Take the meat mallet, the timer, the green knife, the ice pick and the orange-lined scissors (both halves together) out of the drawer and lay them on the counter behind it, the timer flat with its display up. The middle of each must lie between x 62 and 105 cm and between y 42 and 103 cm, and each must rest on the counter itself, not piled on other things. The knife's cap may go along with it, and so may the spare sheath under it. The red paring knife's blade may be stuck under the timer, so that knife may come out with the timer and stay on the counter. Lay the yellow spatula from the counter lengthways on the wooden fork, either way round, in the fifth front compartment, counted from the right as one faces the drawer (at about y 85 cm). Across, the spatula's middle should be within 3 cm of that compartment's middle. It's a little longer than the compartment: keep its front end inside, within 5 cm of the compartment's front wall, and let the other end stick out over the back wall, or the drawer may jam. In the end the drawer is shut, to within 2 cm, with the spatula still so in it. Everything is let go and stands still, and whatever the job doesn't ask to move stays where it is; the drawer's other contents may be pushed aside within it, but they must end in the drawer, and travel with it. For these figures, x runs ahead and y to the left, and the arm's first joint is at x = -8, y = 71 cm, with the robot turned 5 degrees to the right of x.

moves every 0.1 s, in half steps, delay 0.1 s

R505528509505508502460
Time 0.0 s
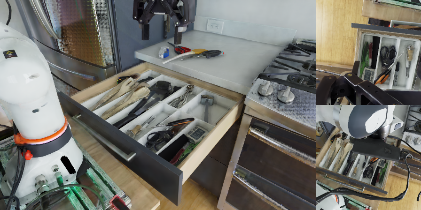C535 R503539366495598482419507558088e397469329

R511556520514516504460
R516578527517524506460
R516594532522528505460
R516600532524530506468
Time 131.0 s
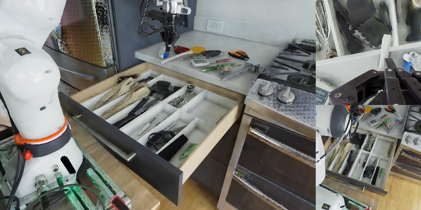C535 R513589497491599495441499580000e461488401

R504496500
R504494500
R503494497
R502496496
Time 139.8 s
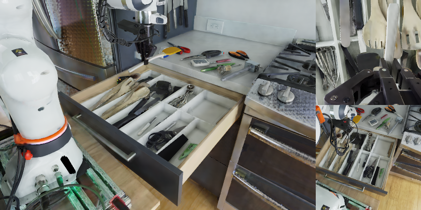C535 R485592465493600496434498575013e440466378

R448484470512488492490
R447486467510488492490
R443488465510488492490
R435492459510486492490
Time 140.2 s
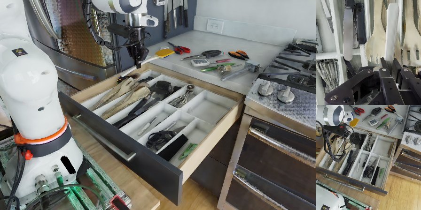C535 R477593457495600496432500573013e432463371

R450490475512488492490
R451498473512490492490
R451508471512490492490
R446520464512488492490
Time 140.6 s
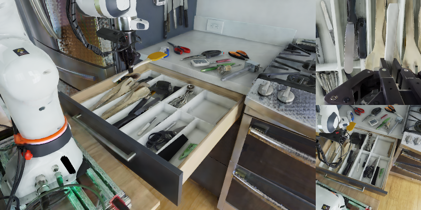C535 R468595448498600495429502571013e424461365

R458514481512490492490
R462522483511492494490
R465532486511494494490
R461546484511494496490
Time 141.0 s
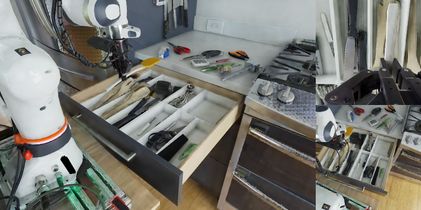C535 R462600440500600495428503569013e420461361

R469534495511496496490
R469540497510496498490
R469548501512498499490
R465562500512498499490
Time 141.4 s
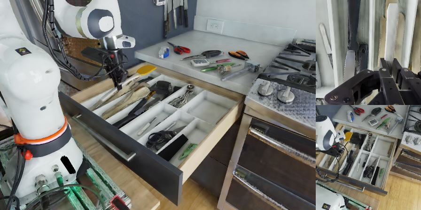C535 R457608434501600496427503568013e420461362

R471548506510498498490
R477552516509498500490
R487550525510498498490
R493552530510498498490
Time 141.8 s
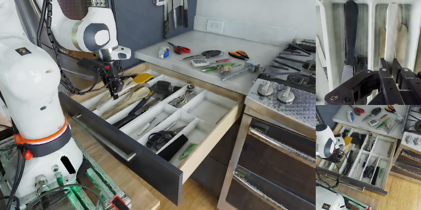C535 R453616430500600496427503568013e423461365

R496550529507500499490
R497544531508500501490
R497534536508500501490
R498526539511500500490
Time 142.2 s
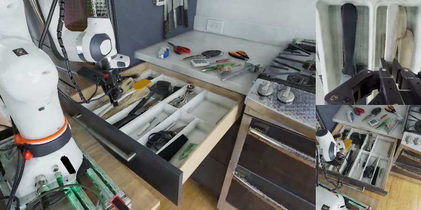C535 R452624428502600496426504568013e431463373

R503520543511500500490
R506516545511500500490
R505516546508498501490
R505514548508498501490
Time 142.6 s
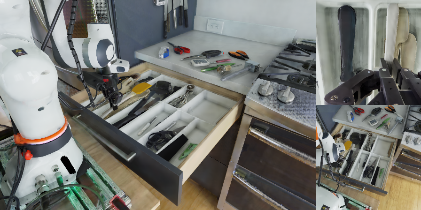C535 R451628427502600496427504568013e436465376

R502512549509498500490
R502506549511498500490
R501502547511500500490
R502498545509498500490
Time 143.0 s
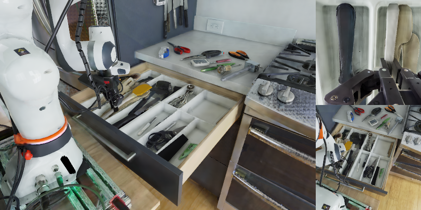C535 R452630427501600496427503568013e439466379

R502496545509498500490
R502496545509498500490
R502496545508498501490
R501496536506498501490
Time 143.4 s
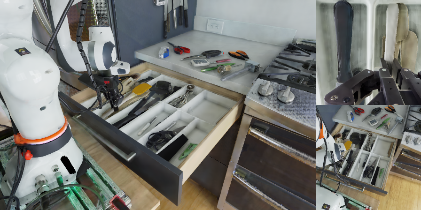C535 R452630428502600497427503568013e439467379

R500498524
R498500514
R498500505
hold
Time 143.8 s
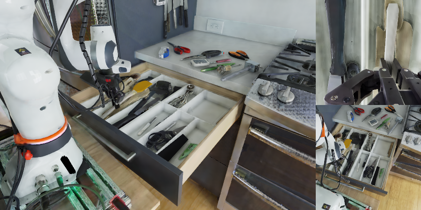C535 R452630433501600500426501567013e440467381

hold
R499498497
R502498496
R502498496
R502498496
R502498496
R502498496
R502498496
R502498496500502500517
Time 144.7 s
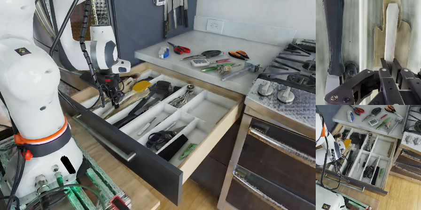C535 R452630433501600500426501567013e441467381

R502498496500500500517
R502498496500500500517
R500498496500498500508
R500498496
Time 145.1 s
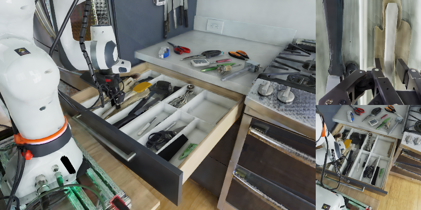C535 R452630433501600500427501568030e441467381

R500498496
hold
hold
hold
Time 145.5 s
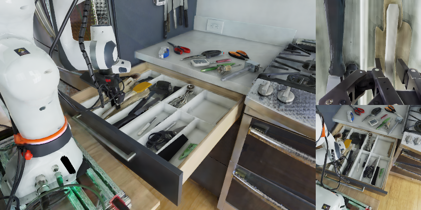C535 R452630433501600500426501567030e441467381

hold
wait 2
R499500502
hold
hold
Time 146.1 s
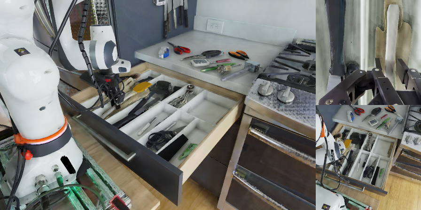C535 R452630433501600500426501567030e440467380

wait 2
R502452501
R502404501
R496362494e323454358
R490328484e292462315
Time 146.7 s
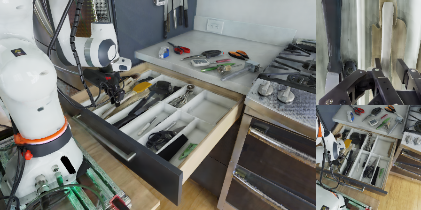C535 R452627434499600501427498568030e435466376

R486352483498496495500e322474336
R457380478502494490500
R434418470502494486500
R413448459499496487500
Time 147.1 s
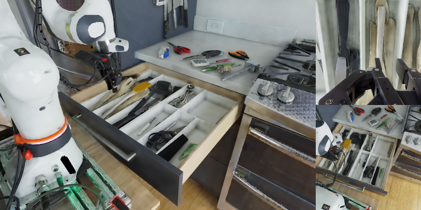C535 R450608434501600501426500568030e414461358

R432468467498498490500
R430480470498500490500
R423488472500502491500
R408494469500502491500
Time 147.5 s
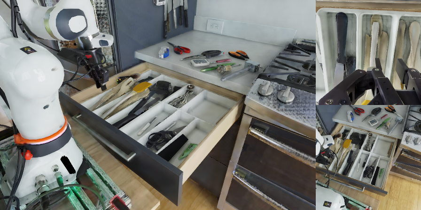C535 R440604429506600501424504565030e403464344

R421494475499502493500
R419492474500502491500
R416492473500502491500
R403496467500502491500
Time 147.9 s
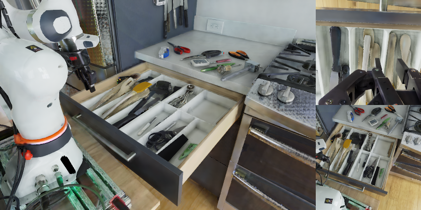C535 R431604426510600501424507565030e399466337

R422500464497502492500
R425504457496502489500
R426504455496502489500
R411506453496502489500
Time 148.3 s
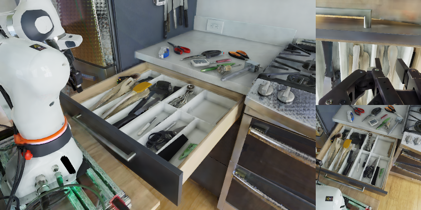C535 R417603424514599503424509564030e394470327

R426506460497502492500
R435530468499502493500
R443552476
R447562481499502497500
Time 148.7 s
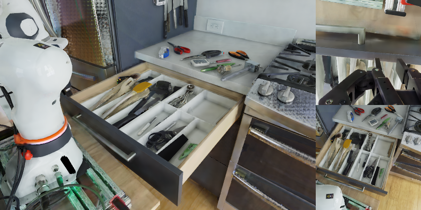C535 R409605419520598503424513564030e394473322

R455582488
R460594495496502505500
R463594499494502508500
R462580502492502512500e510466676
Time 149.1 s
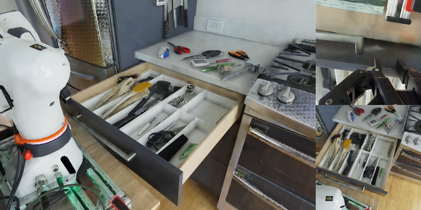C535 R408614417525597504425516564030e391471330

R500500500500500500500
R500500500
R494492504
R494492504
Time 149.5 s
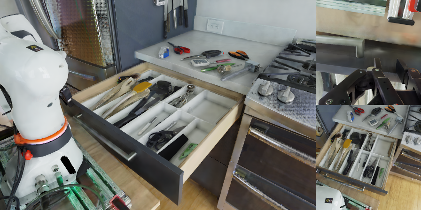C535 R409616417525597504426516565030e390471333

R494492504
R494492504e511496496
R494492504e511496496
R481506507498498504500e501496518
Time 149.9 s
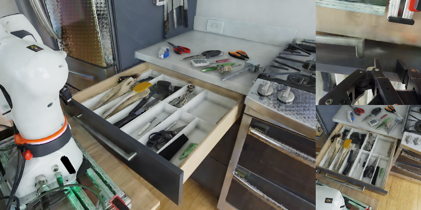C535 R409615417524597504426516565030e389471333

R472518509498498505500e501488547
R464536512496498509500
R453552516497498512500
R454552519498500514500
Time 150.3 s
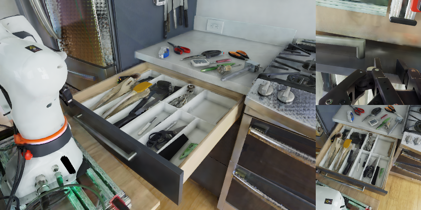C535 R410617417526597503425518564030e389470336

R457546522498502514500
R461530528501502513500
R465516533503502512500
R467506538506500511500
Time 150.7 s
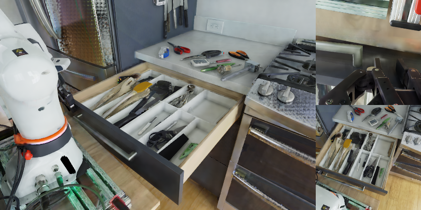C535 R410623417524597500425518564030e388469349

R473502540509498509500e507496534
R479500546512498508500e501500531
R484498550512498508500
R491496558513498506500
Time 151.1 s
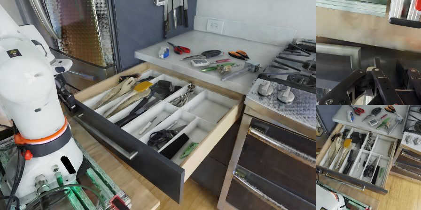C535 R411624418523597501425517564030e389468353

R497494565515498507500
R506494573515498505500
R514494581517498506500
R524494592520498505500
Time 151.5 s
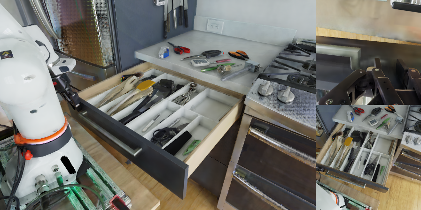C535 R414625423524597504425516564030e388469357

R533494601522498505500
R539494608524498506500
R543492614524498506500
R531488606524498506500
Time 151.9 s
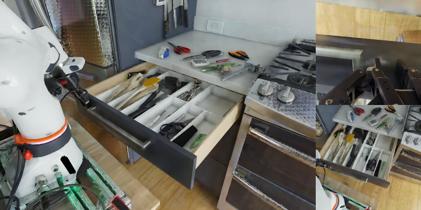C535 R423626430526596510425514564030e389470368

R528486612525498507500
R528484618528496506500
R528484622528496506500
R534480629529498504500
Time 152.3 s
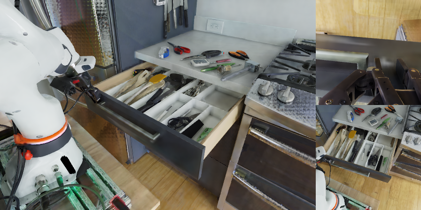C535 R432627438527595515425511565030e393471380

R538476638531498505500
R544474645534498502500
R530474628530498502500
R535472632530498501500
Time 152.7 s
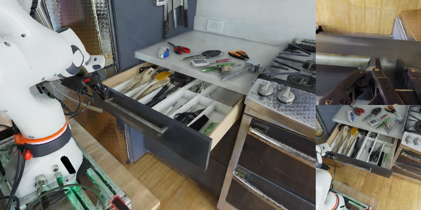C535 R440628446526594521424506565030e399473389

R537472636531498499500
R546472641533500500500
R533472627530500501500
R539470632532502501500
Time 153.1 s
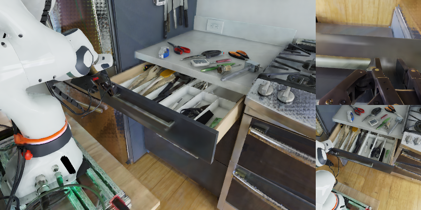C535 R447629455527593526423504564030e404476397

R545470637535502500500
R552468642535502500500
R539468627532502501500
R546468631531502499500
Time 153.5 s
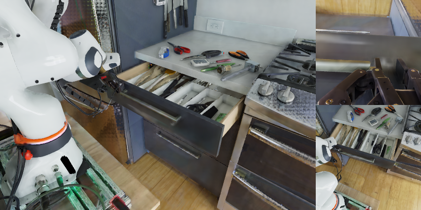C535 R454629463528591532423501564030e408480403

R549468634530502496500
R555470639531502494500
R543470623528502497500
R548470627528502497500
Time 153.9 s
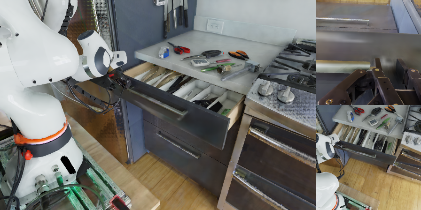C535 R461629472531588537423500564029e410484408

R551472631526502496500
R557472636526502496500
R543472618524502500500
R548472623522502501500
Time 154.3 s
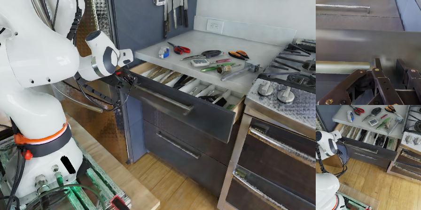C535 R469629481534585540423500564029e412488413

R550472626521502503500
R550472626518502504500
R557472631517502506500
R563470636515502505500
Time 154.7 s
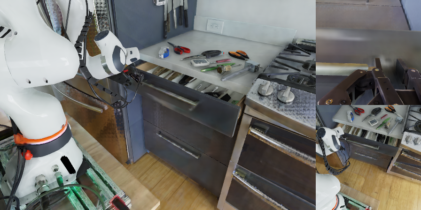C535 R476629490534584543423499564029e417492417

R555468621515504505500
R556466618516504503500
R555464615514504502500
R547462609514504502500
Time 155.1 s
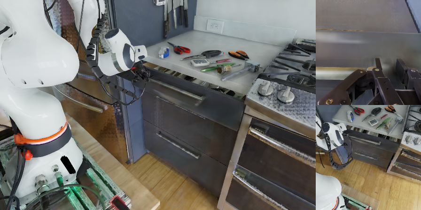C535 R483630500533584543423498563029e424495419

R545458604514504502500
R537456593516504503500
R530452588516504503500
R519440590519502502500
